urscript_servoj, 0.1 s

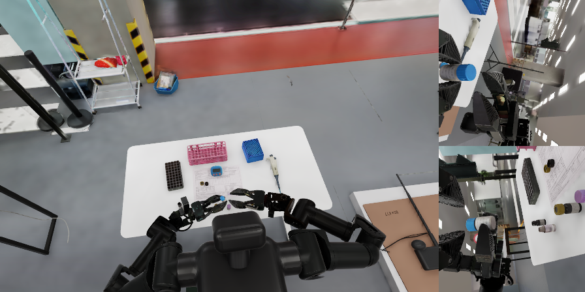R joints -1 -68 32 -133 129 -6 -20, 327 -20 229, 30 93 -22, -94 33 11, 33. L joints 13 47 -21 -121 42 2 -35, 328 12 193, 31 -95 -4, -92 -31 23, 21. Camera -100 46 1366, 54 -3 -84, -10 -99 -3
servoj([-0.0206, -1.1852, 0.5547, -2.3273, 2.2521, -0.1016, -0.3434]) # right
rq_move(166) # right
servoj([0.2264, 0.8274, -0.3685, -2.1153, 0.7297, 0.0413, -0.6131]) # left
rq_move(197) # left

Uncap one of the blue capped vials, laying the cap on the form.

servoj([-0.0020, -1.1850, 0.5610, -2.3241, 2.3479, -0.0286, -0.3563]) # right
rq_move(165) # right
servoj([0.1581, 0.8172, -0.3870, -2.0688, 0.7509, 0.0494, -0.6979]) # left
rq_move(234) # left
